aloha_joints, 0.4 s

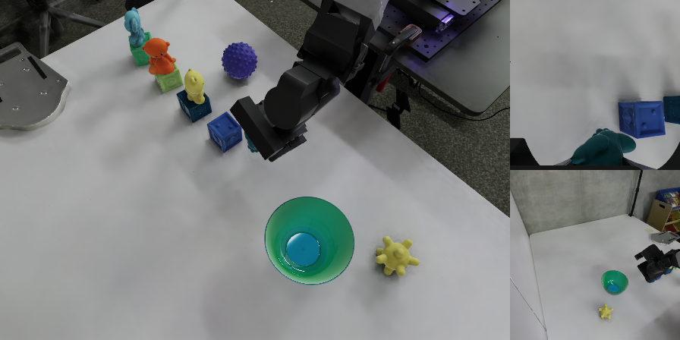R joints 9 141 102 -26 22 4, 513 18 85, 44 -31 -84, -8 -95 30, 47. Camera 756 258 627, -29 -34 -89, -75 66 -1
[0.151, 2.459, 1.775, -0.455, 0.377, 0.076, 0.64]

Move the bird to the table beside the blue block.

[0.062, 2.317, 1.630, -0.518, 0.096, -0.277, 0.57]
